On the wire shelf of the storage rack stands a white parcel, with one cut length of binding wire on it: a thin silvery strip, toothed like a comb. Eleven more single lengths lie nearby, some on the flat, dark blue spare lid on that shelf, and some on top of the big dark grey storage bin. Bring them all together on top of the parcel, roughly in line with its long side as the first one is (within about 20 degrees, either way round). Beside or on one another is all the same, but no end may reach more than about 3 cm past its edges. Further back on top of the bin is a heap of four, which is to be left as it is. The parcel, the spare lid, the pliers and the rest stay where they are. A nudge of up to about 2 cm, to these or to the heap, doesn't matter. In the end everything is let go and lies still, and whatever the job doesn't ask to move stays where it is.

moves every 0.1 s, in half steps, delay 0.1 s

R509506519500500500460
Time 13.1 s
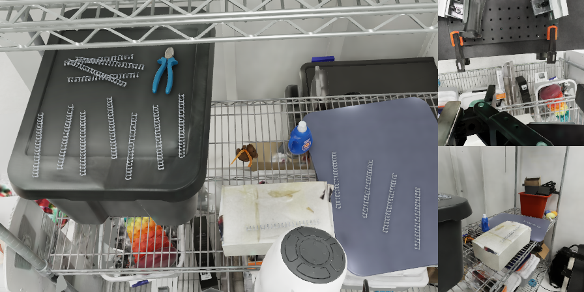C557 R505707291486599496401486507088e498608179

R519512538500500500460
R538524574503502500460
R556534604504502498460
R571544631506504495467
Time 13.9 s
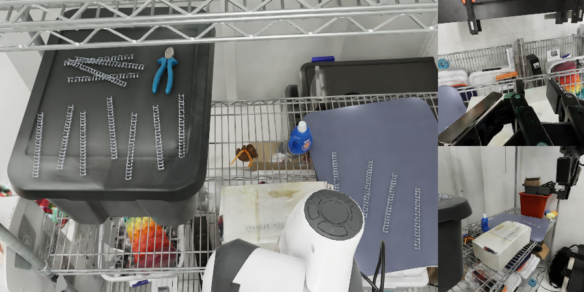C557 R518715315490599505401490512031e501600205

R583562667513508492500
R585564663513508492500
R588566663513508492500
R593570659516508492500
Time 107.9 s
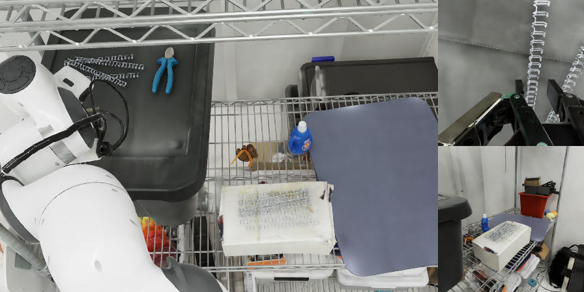C557 R411712395495595530401500484032e471629273

R504500491
R503500492
R503498492
R502498494
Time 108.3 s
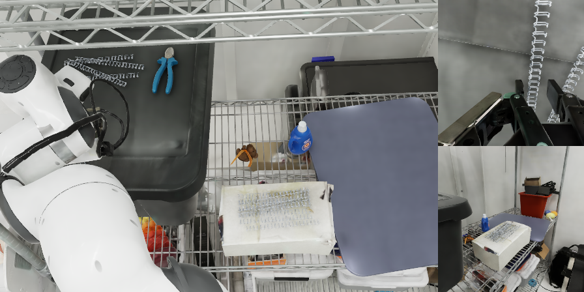C557 R411712395496596529401500484032e471629273

R502498494
R502498494
R502498494499498502468
R501500496499498502468
R502500494499498502471
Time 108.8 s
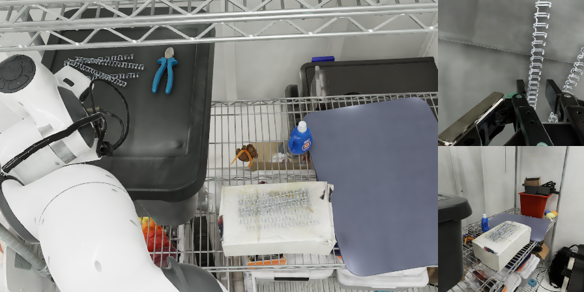C557 R411712395496596529401500484024e471629273

R502502494499498502481
R501502496499498502488
R502502497499498502488
R501480498499498502488
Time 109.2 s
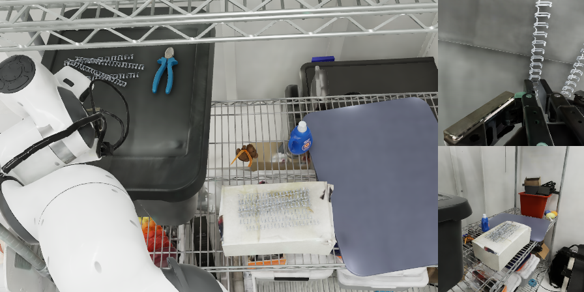C557 R412712395496596529401500484012e472629272

R503458500
R530430492499492502490
R558410484499486502490
R604424471499476502490
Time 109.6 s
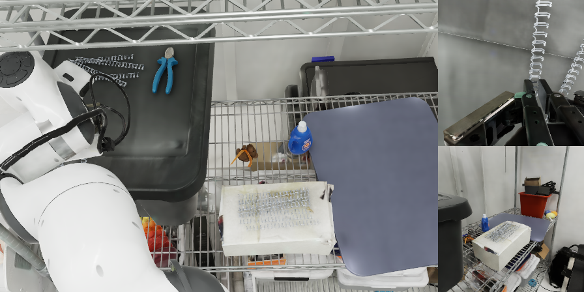C557 R414707395496596529402501482012e474626270

R640448457498466503490
R663476446496456502490
R669492445499450504490
R666500446502448504490
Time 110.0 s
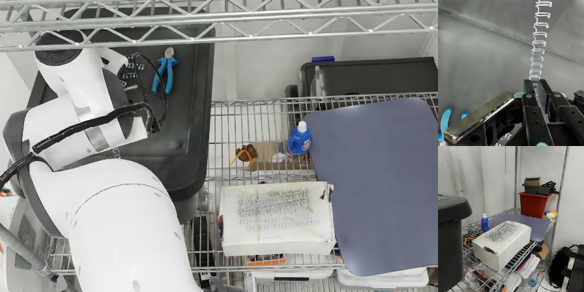C557 R435698390492596525406501466012e483617263

R660500447505446503490
R656498449507446505490
R654494452507446505490
R655492458508446506490
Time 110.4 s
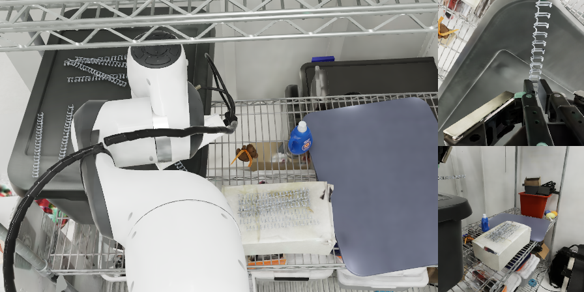C557 R462699382484597520419499441012e493609254

R655490458507446505490
R655492458505444503490
R657492459505444503490
R653510464505444503490
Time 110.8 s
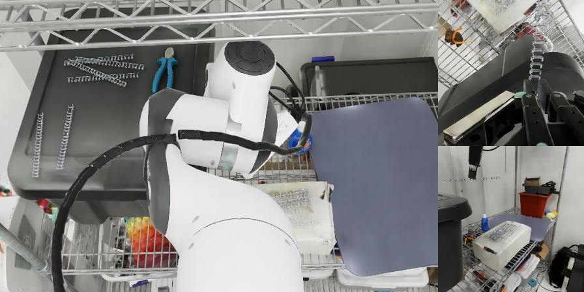C557 R488700374478596516439499421012e500606248

R651526467504446505490
R627568477504446505490
R603604490504446505490
R560642506504444505490
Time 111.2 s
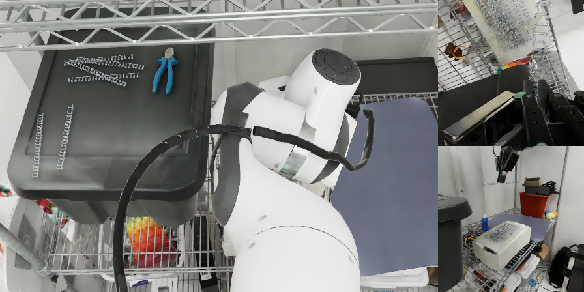C557 R512705366475596509463499407012e505607248

R529668518504444505490
R511668530505446503490
R505660538508448503490
R504638542508454503490
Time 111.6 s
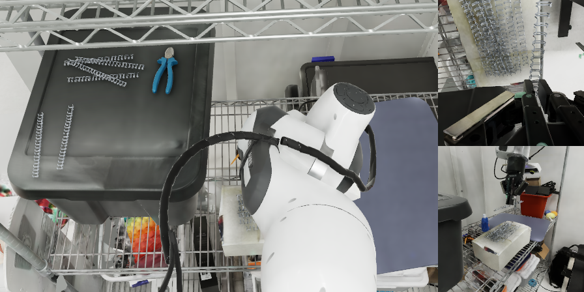C557 R517728361471596499492496400012e510612257

R509618546509458501490
R515594548508468499490
R518580547510476497490
R518562547510486497490
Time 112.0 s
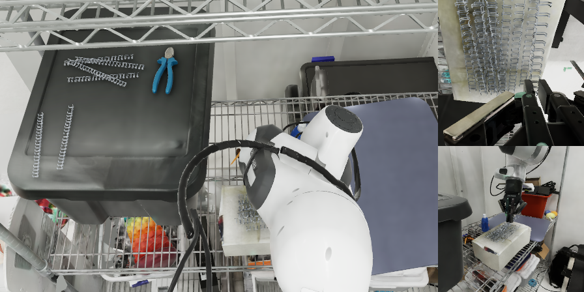C557 R516746361470595493512496401012e513620266

R515552545507492497490
R516538543507496497490
R514530542507498497490
R514522542508500496490
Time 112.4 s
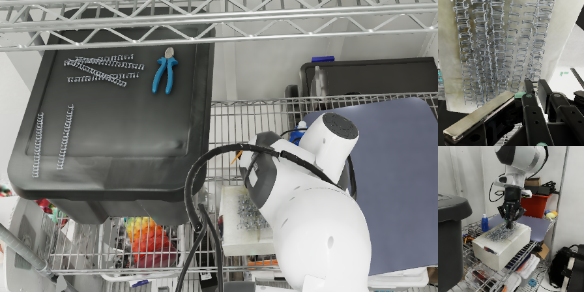C557 R516753362470595492516497401012e515623270

R516516540508500496490
R514512539508500496490
R515510538507500497490
R513510536507500497490
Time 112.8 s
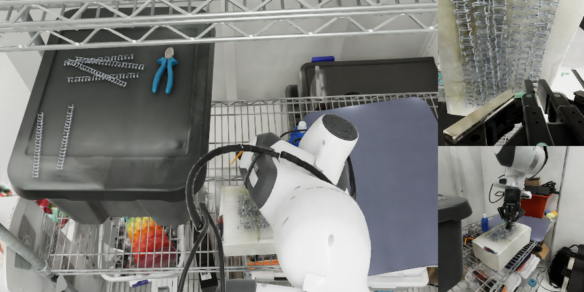C557 R516754362470595492516497401012e515624271

R513510536507500497490
R511510533507500497490
R508510523
R504506512
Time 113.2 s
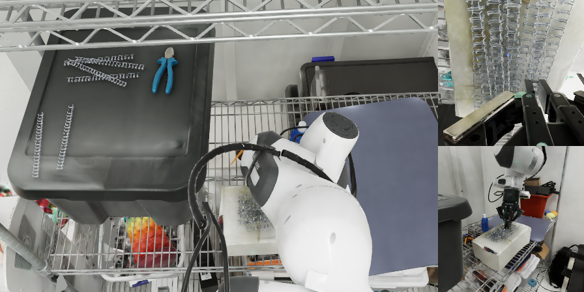C557 R518755366471596495516499401012e516625272

R502502504
hold
R500496497
R498496496
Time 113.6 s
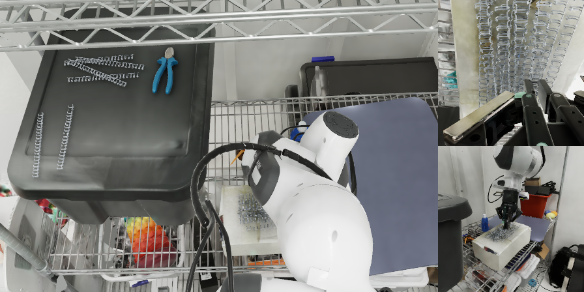C557 R518756367471596495516500401012e516627273

R498496496
R499496494
R501496496
R501496496
R501496496
R499496494
R499496494500500500520
R499496494498500499520
R499498494498500499520
R499498494498500499511
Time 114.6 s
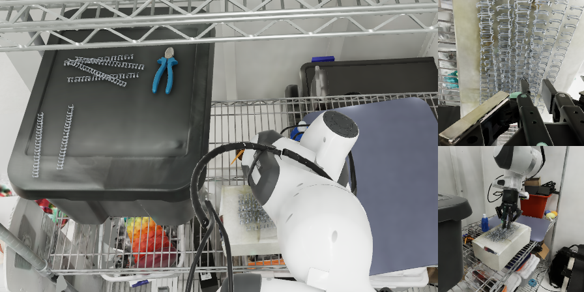C557 R518755368471596496516500401025e516627273

R499500494
R499500494
hold
hold
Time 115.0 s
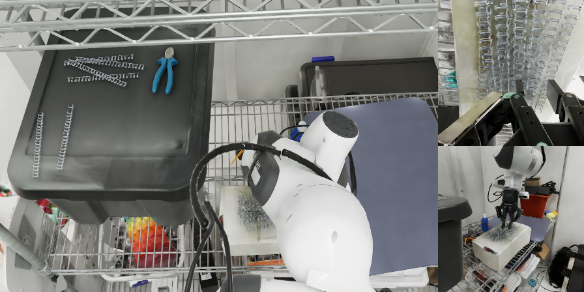C557 R518755367471596495516500401032e516626272

hold
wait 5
R500476500
R500452500
R498406499499506502500
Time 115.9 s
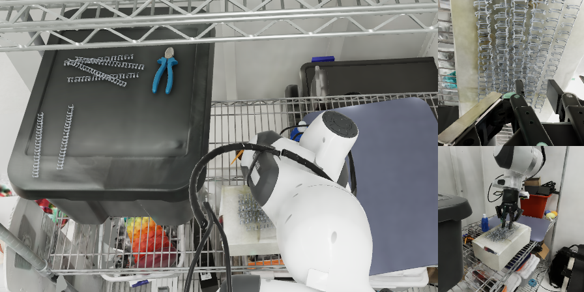C557 R518754367472596495516500401032e516625272

R498368499499514502500
R496334499499526502500
R494312498499536502500
R480306501500546503500
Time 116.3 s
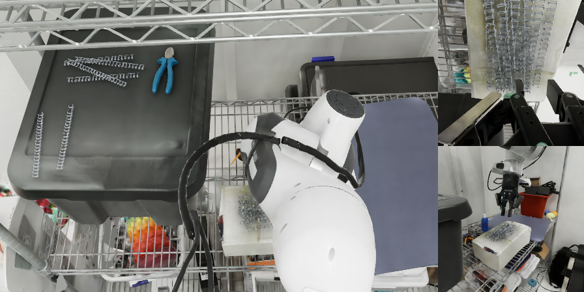C557 R519736368472596497508500400032e513619265

R466308503501554506500
R422334513501558506500
R385360521500558507500
R346408531500558507500
